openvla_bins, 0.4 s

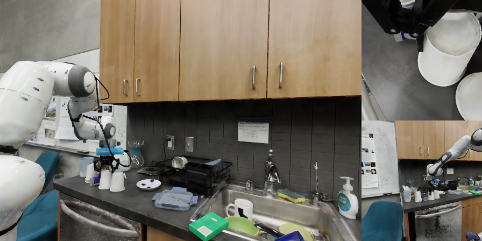R -429 319 1005, -5 100 1, 90 4 44, 61. Camera 400, 2 -100 -1

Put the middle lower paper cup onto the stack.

127 100 129 128 128 128 176
